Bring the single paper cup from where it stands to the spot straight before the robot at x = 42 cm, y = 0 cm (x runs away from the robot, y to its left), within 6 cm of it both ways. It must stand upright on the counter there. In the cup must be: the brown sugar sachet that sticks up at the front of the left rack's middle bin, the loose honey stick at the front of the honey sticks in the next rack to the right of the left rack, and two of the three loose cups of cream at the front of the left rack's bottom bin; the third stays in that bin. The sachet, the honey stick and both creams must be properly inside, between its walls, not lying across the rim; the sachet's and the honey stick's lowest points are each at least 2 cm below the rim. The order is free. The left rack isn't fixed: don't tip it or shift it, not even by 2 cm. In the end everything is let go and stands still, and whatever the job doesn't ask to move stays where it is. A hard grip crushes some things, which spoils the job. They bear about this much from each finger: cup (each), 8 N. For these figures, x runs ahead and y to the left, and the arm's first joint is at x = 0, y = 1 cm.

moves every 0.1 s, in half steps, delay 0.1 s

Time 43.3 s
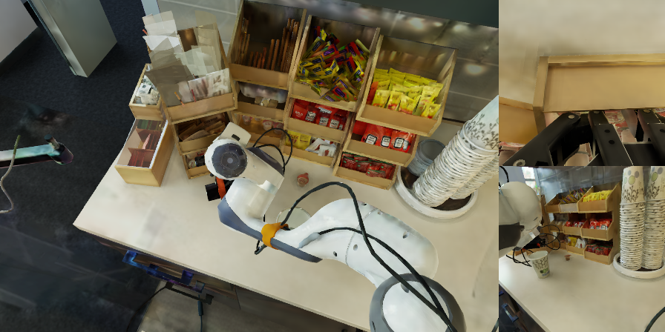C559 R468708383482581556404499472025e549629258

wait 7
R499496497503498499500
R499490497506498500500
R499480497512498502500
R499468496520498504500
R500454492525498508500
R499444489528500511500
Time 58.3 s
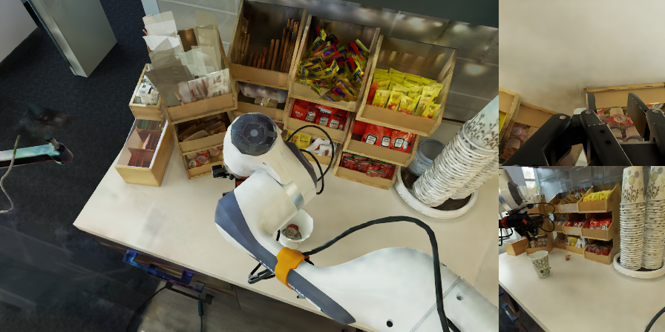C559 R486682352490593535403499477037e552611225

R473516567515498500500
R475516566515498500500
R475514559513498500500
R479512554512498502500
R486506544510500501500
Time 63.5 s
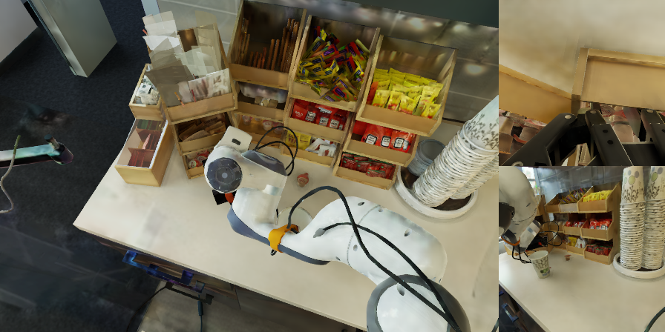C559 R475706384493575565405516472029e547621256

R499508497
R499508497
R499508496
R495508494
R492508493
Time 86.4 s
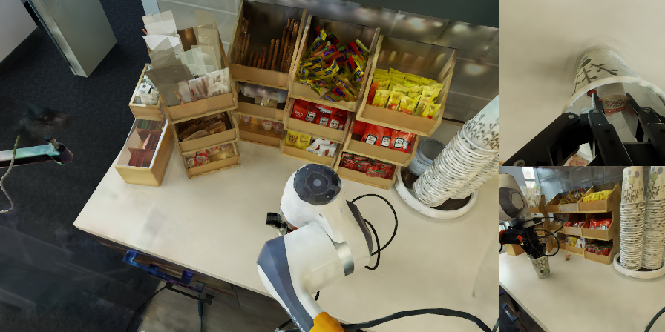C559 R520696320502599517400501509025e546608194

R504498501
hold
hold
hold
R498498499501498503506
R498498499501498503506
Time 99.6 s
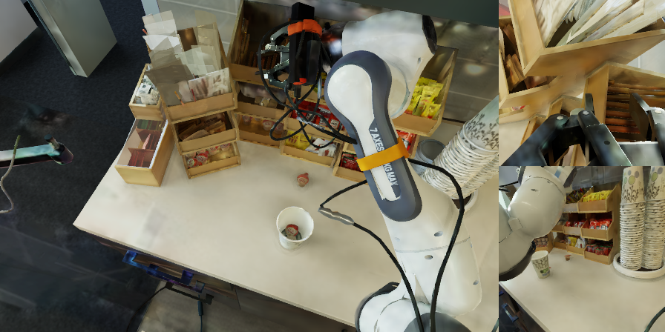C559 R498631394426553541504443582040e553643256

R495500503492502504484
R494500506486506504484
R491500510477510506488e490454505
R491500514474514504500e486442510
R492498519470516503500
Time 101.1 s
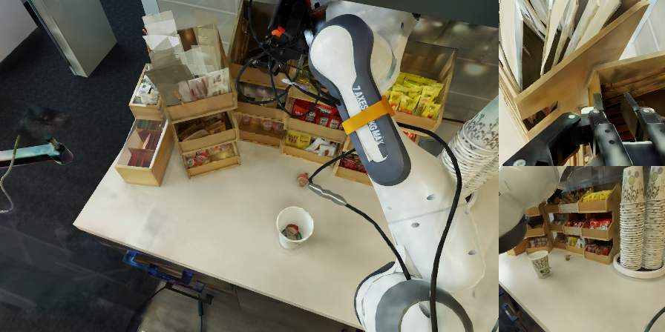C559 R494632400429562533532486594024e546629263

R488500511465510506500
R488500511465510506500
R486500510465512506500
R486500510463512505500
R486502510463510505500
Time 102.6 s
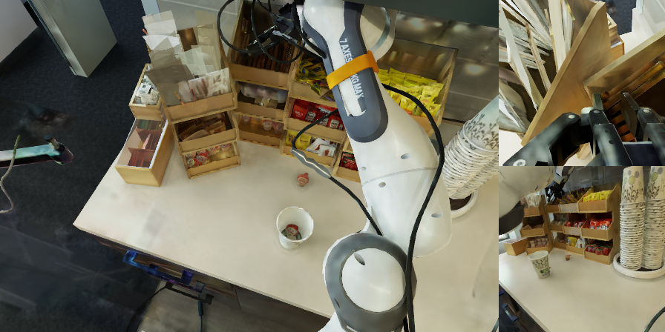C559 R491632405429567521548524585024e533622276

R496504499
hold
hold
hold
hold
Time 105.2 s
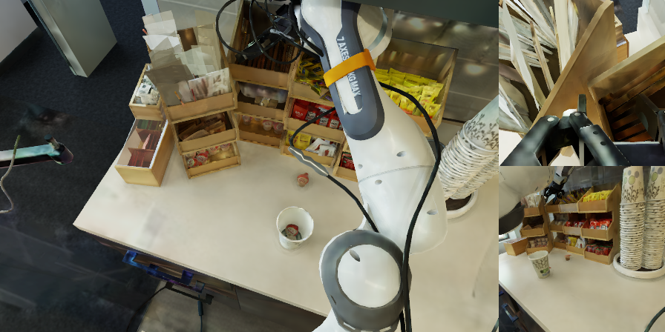C559 R489633404428567519544523587053e532622276

R491494510529488494500
R493496510531488493500
R493500510531486493500
R493504510533486494500
R493510510533486494500
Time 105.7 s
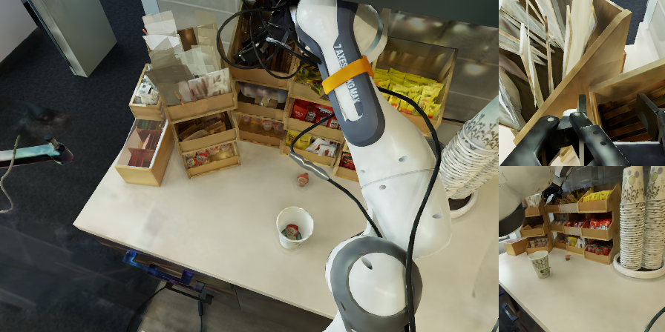C559 R488632405428566523536508593053e535624275

R493512510533484494500
R493512508531486495500
R494508506526488496500
R496504507520494496500
R498500506513498498500
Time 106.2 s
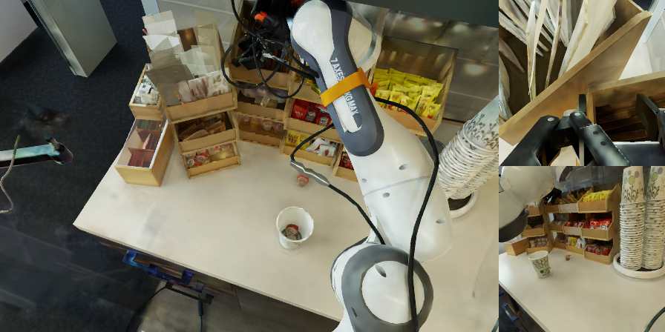C559 R486634405428564526527492596053e538626273

R500498506509500499500
R502496507509502499500
R504496508507502498500
R504496508506502500500
R503498505
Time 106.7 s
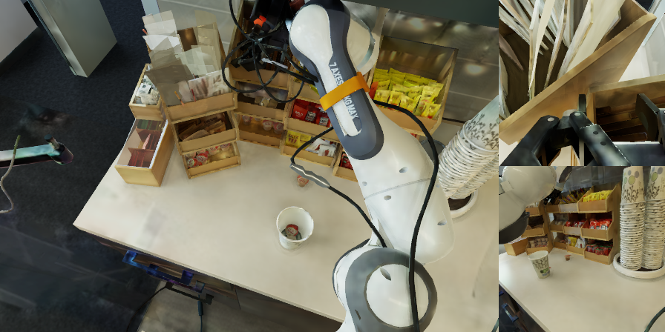C559 R486634405428564527525488596053e538627272

R503500505
hold
hold
hold
hold
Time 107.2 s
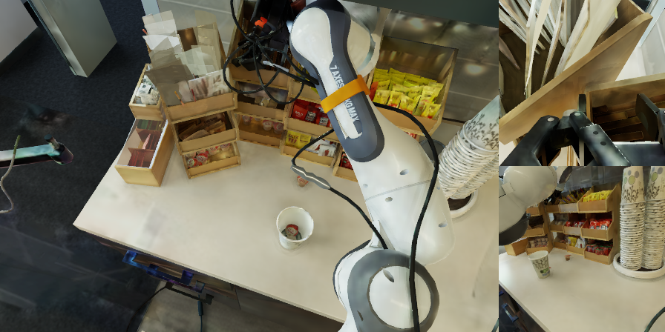C559 R486634406428563529526486596052e539628272

hold
R499502497
R497506497
R497508495
R498510493
R498510493
R498508493
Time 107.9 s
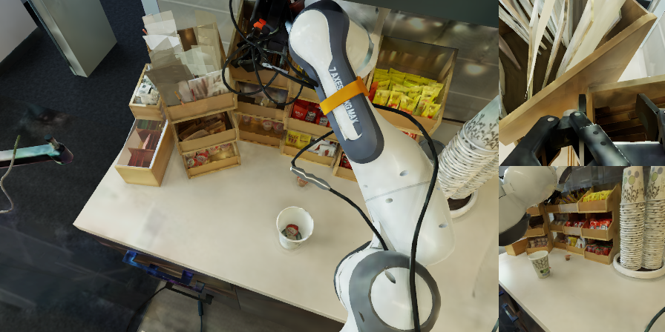C559 R485635405428563528525486596052e540628272

R498508493
R498506493
R500506494
R499504496
R499504496
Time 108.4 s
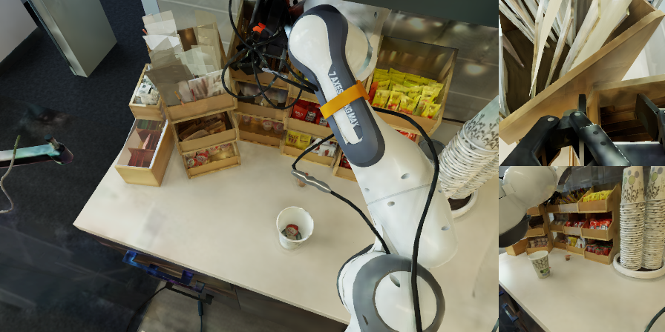C559 R485636404428563528525486596052e541629270

hold
hold
hold
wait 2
R499504497
R499504497
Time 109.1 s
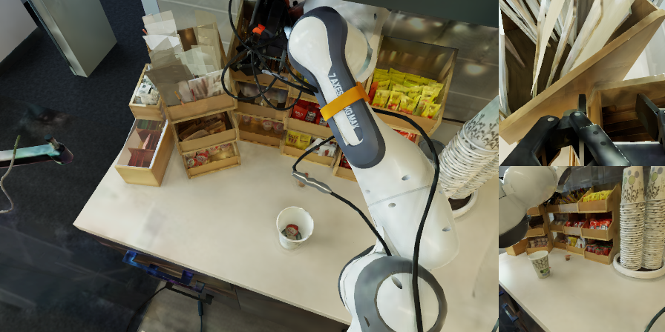C559 R485636404428563529525485596052e541629270

R499504497
R497506495
R497506495
R497506495
R497506495
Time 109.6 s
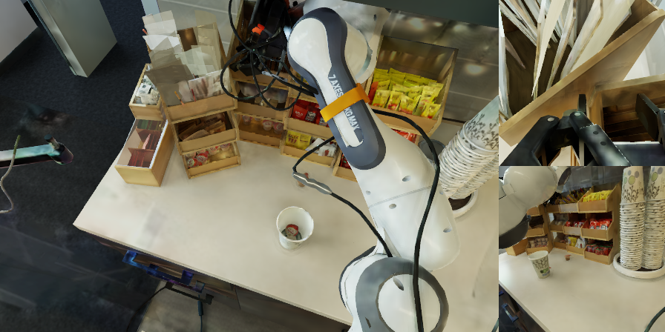C559 R485636404428563529526486595052e542629270

R497506495
R497506497
R497506497
R499506497
R499506497
R499506497
R499506497
R499506497
R499506497
R497506497
R497506495
R497506495
R497504495
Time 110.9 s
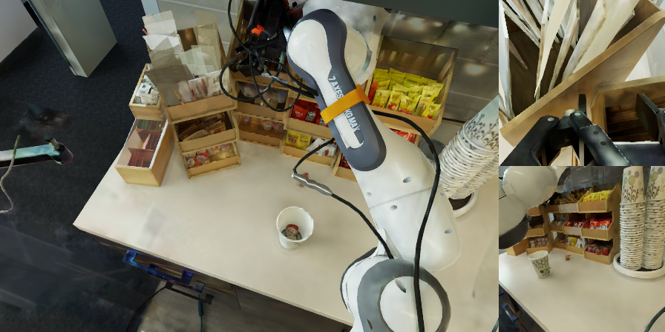C559 R484636403428563529526486595052e542629269

R497504495
R498504493
R498504493
R498504493
R498504493
R498504493
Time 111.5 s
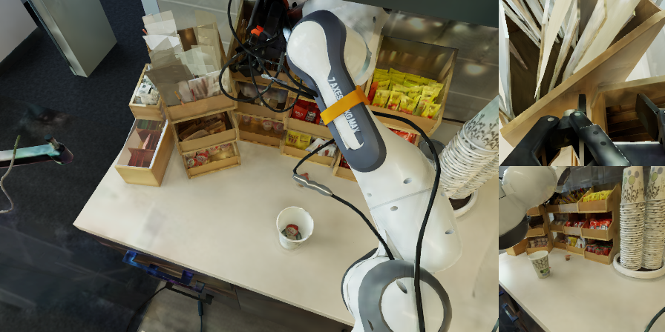C559 R484636403428563529527486595052e542629269

R498504493
R498504493
R498504493
R498504493
R498504493
R499498497
R501490503494498500500
R499492502503490499488
R499492502511480497488
R499494497521472494491
R494500492525464493500
R492500491524466497491
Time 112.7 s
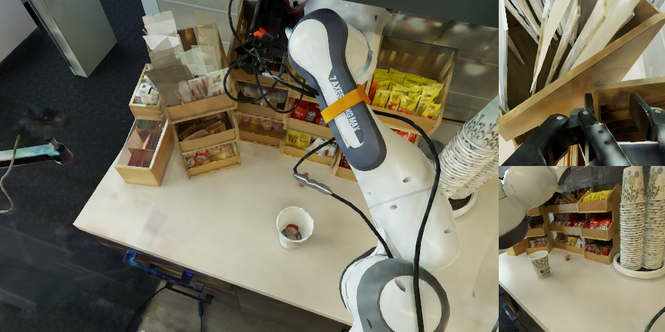C559 R485636404428563530522479595041e542630269

R490500493523468499491
R487504494521470500493
R484510491519470500500
R488502498515478500500
R491504503510484501500
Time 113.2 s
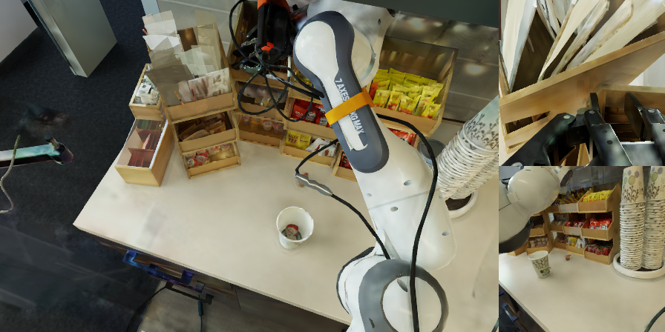C559 R485636403425560527507467594031e542632270

R492504506508490502500
R493504508506492502500
R493504508503492503500
R493504508503492503500
R493504508503492503500
R495504509503492503500
R495504509504494499500
R495506509506494495500
R496506507505496491500
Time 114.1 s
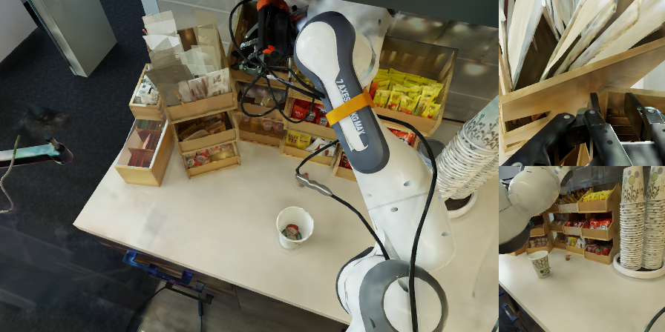C559 R484636402425560527505465594031e542633270

R496504507505496489500
R496502507506498487500
R496498505507500485500
R496496505505500489500
R496492505503500490500
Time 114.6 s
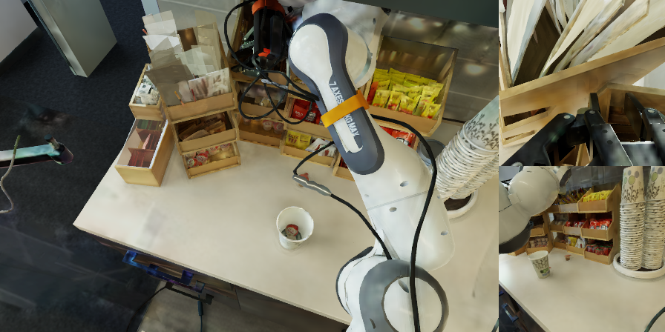C559 R484638402428564527503463593031e542633270

R500492506502500494500
R504490508
R504490508
R504490508
R504490508
R504492508
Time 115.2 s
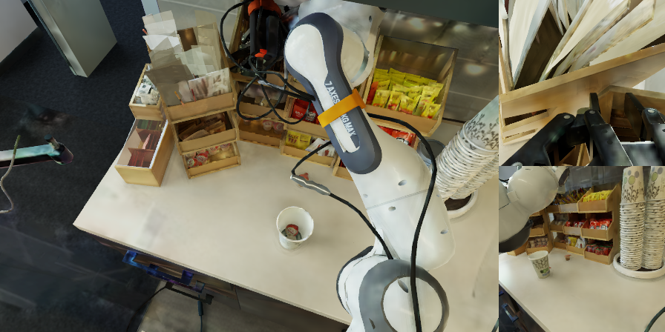C559 R483638402429565527502463593031e542632270

R504494508
R503496505
R501498504
R499500504
hold
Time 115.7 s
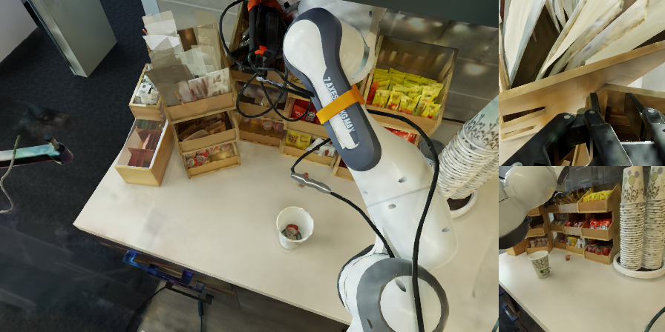C559 R484637403431566528502463593031e541630270

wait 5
R499502497
R499506497
R499508497
R499510496
R497510495
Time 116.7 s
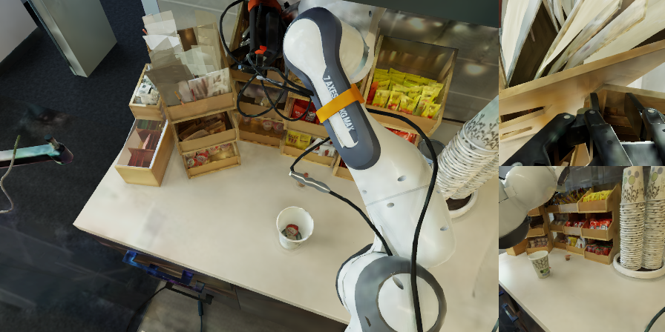C559 R484637404430566528501462593031e541630271

R497508497
R497508495
R497508495
R495506494
R495506494
R497504495
R499502496
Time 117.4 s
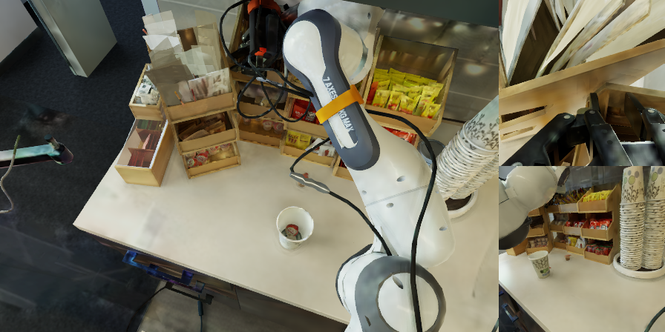C559 R484638403430566528501463593031e541630271

R499500496
hold
hold
hold
hold
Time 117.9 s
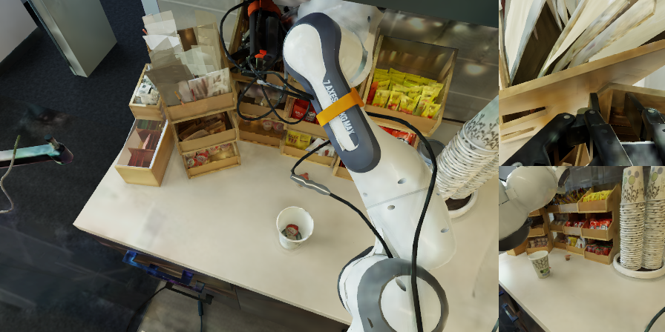C559 R484639403430566528501462593031e542631270

hold
hold
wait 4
R501504503
R501504503
R501504503
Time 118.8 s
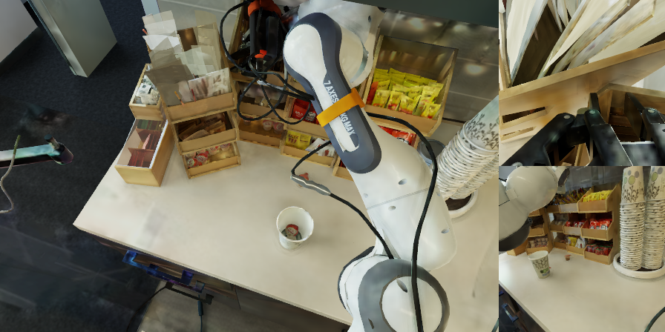C559 R484638403430566528501462592031e542631270

R499502502
R499500502500500500495
R499500502500500500495
hold
hold
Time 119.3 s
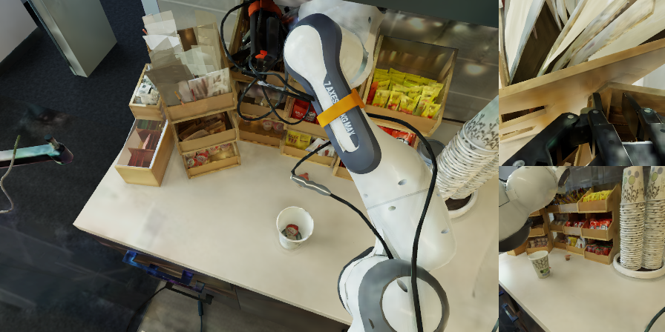C559 R484639403430565528502462592026e542631270

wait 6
R500500500
R500500500
R501500498
hold
R499498497
R499498496
R499496496
R500494494
R500494494
R500494494
R500494494
R500496494
R500496494
R499498496
R499498496
R499498496
R499500496
R499500496
R499502496
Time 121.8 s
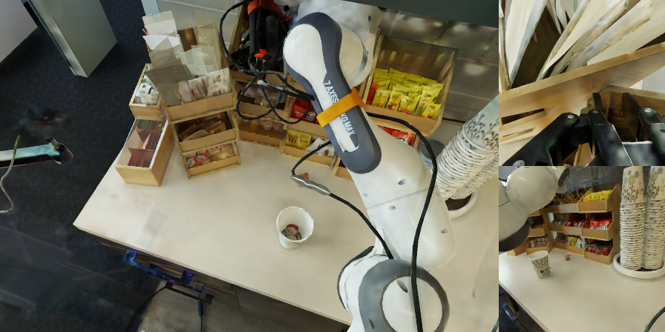C559 R483638403430565528502462592026e542631270

R501502496
R501502496
hold
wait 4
R503496503497506501500
R505492506497508503500
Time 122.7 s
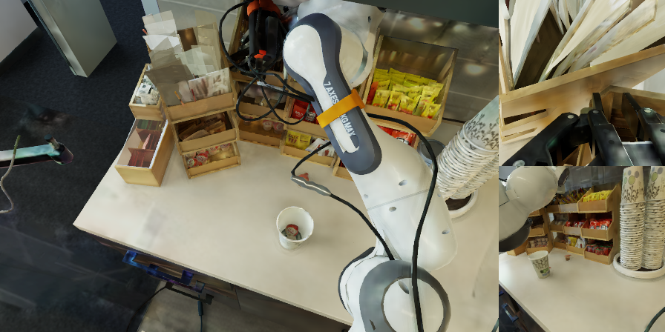C559 R483638402430565528501462592026e542631269

R504494508496512507500
R503494511495512509500
R500498513498510508500
R498500514500508506500
R496502513503506505500
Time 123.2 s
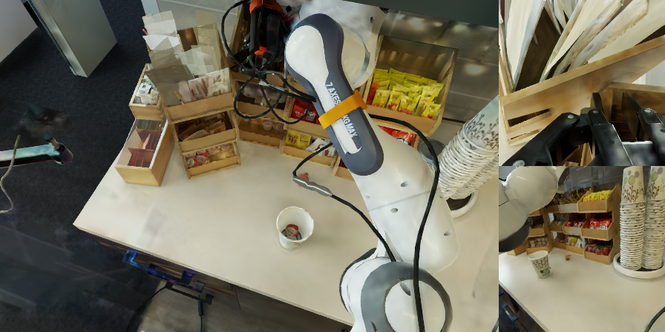C559 R484638402430565528506466594026e543631269

R496504513505504506500
R498508514505504506500
R498510514505504506500
R498508514505502506500
R496504513505502506500
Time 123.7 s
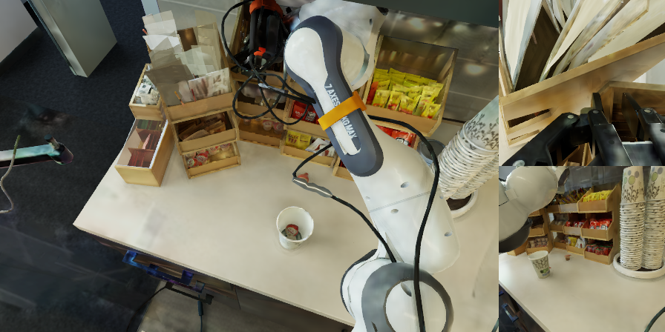C559 R484639402430565529507467594026e543631269

R496504513505502506500
R496504513505502506500
R496504513505502506500
R495504511503502505500
R498502508
R499502504
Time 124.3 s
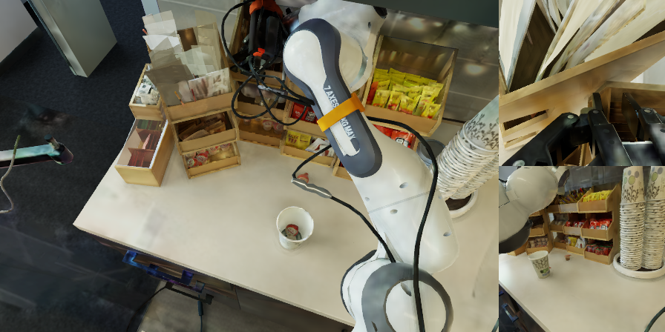C559 R484639403430564530509466593026e543632269

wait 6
R504494501498502499500
R504486501495502496500
R504478501489508496500
R505470504482512497500
R507468504475514499500
